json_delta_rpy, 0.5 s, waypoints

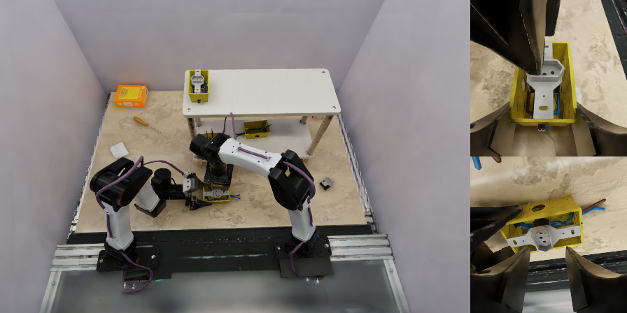R 223 -15 86, 8 -3 -100, -22 -98 1, 43. L 213 25 29, 2 -98 -19, -100 -2 2, 60. Camera -166 -26 983, 50 -6 -87, -7 -100 3

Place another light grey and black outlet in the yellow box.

{"right": {"position": {"x": -2.5, "y": -0.1, "z": -1.9}, "rotation": {"roll": -0.1, "pitch": 0.0, "yaw": 0.4}, "grip": 0.51}, "left": {"rotation": {"roll": 0.0, "pitch": -0.1, "yaw": 0.0}, "grip": 0.22}}
